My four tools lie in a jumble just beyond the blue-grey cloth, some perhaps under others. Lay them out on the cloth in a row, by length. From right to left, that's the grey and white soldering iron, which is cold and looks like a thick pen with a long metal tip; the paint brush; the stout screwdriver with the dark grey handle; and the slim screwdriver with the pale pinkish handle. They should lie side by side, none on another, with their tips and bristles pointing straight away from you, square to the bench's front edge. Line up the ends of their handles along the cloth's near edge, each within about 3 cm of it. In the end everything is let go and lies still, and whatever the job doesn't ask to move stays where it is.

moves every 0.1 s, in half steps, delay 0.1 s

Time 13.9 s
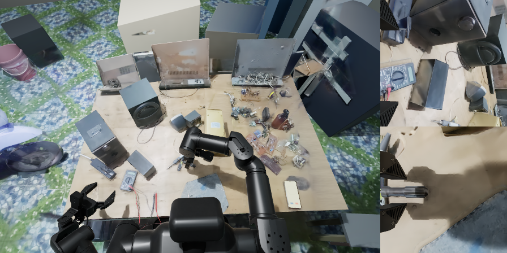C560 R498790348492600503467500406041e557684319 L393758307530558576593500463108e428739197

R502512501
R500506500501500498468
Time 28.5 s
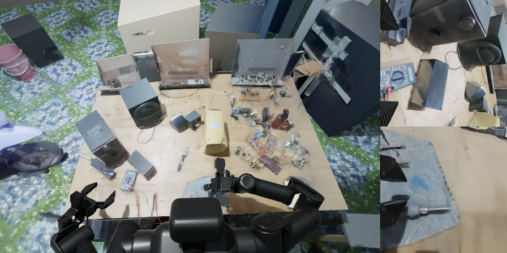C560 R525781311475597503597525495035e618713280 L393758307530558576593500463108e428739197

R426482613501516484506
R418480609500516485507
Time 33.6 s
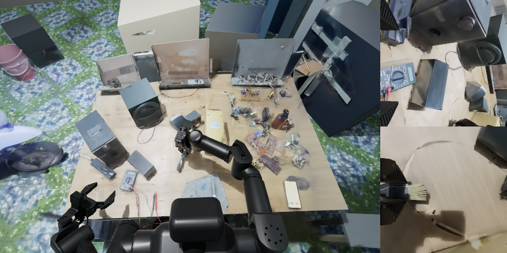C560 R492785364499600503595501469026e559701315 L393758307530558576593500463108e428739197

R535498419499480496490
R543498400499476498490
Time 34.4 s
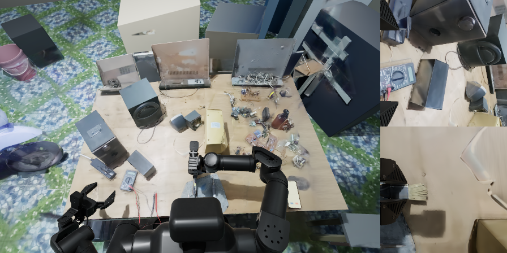C560 R510782327501600503600499497026e591701310 L393758307530558576593500463108e428739197

R566502393498486501490e578488463
R554522414498490501490e554490473
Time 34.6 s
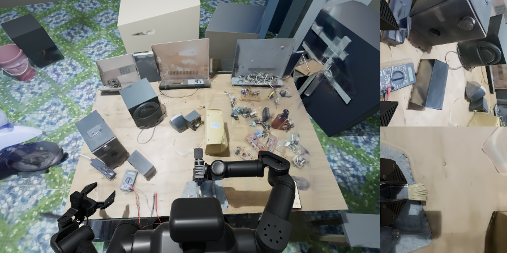C560 R517782316500600503600500502026e598701306 L393758307530558576593500463108e428739197

R536538444500494500490
R520540470
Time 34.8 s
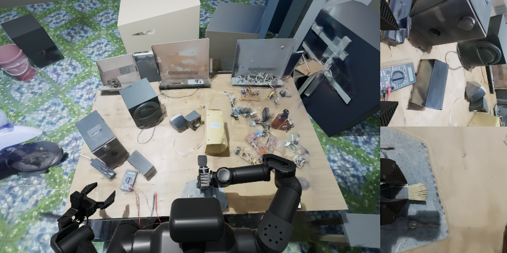C560 R522786308499600503600501506026e604701303 L393758307530558576593500463108e428739197

R507538485
R502526499
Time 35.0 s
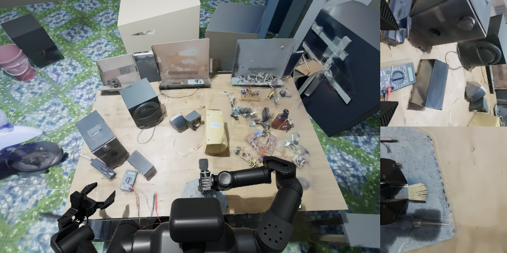C560 R523790307499600503600501506026e604702302 L393758307530558576593500463108e428739197

R502518499
R501508498500500500515e497486510
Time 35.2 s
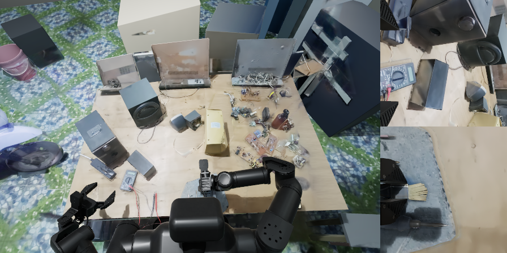C560 R523791307499600502600500506026e604702302 L393758307530558576593500463108e428739197

R501504496500500500515e496482511
R502498501500498500512
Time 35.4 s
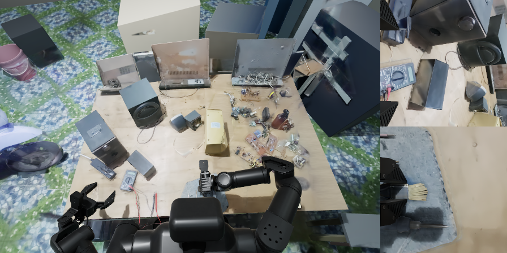C560 R523792307499600502600500506035e603701303 L393758307530558576593500463108e428739197

R501498498500498500505
hold
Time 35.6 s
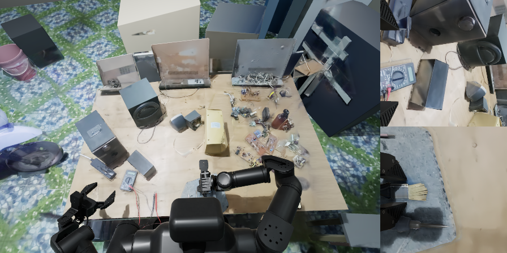C560 R523792306499600502600501506039e603700303 L393758307530558576593500463108e428739197

hold
hold
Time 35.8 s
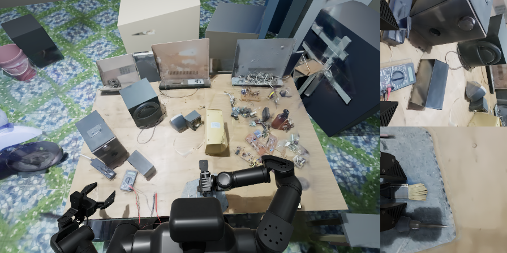C560 R523792306499600502600501506039e603700304 L393758307530558576593500463108e428739197

hold
R500490500
R502480501
R498456508
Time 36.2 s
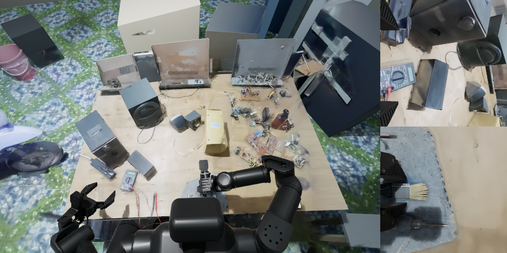C560 R523791306500600502600500507039e603700304 L393758307530558576593500463108e428739197

R495438511
R471440548506502506500
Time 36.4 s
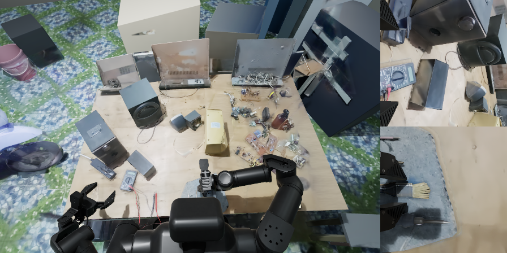C560 R523784307500600502600500506039e604697304 L393758307530558576593500463108e428739197

R453450578511502512500
R451456585512502510500e473466527
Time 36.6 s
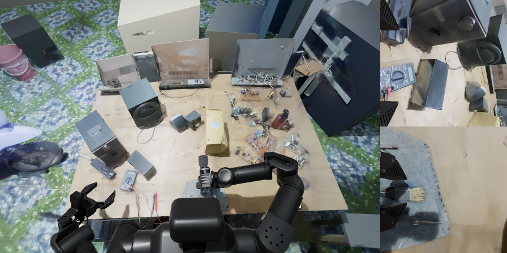C560 R519779314496600505600504506039e602694306 L393758307530558576593500463108e428739197

R455462578510502507500e469466526
R468472557509502505500
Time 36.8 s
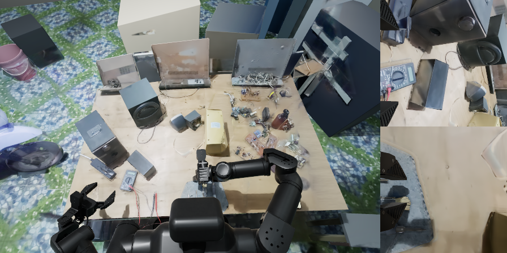C560 R514776321494599509600506505039e600692308 L393758307530558576593500463108e428739197

R481482536506502502500
R491492516
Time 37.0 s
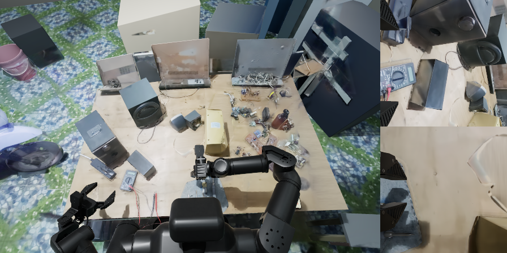C560 R512774325493599511600507504039e598690309 L393758307530558576593500463108e428739197

R496496507
hold
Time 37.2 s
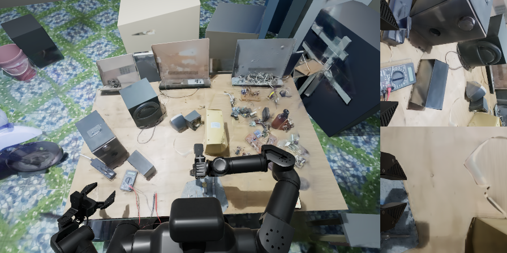C560 R512774326493599511600507504039e598690310 L393758307530558576593500463108e428739197

hold
hold
